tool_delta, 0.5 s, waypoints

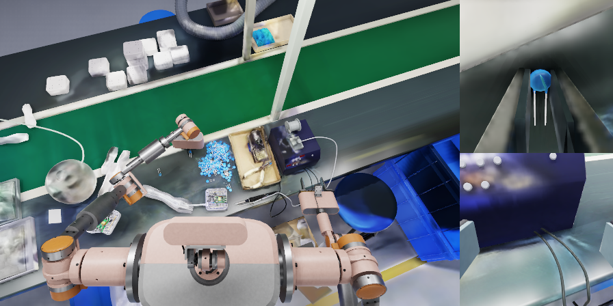R 369 1170 421, -2 35 94, 100 0 2, 78. L -181 1255 603, 1 100 0, 100 -1 -3, 11. Camera 1269, 1 90 43, 100 -1 0

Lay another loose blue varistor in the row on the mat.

R500500500 L500501464500500500495
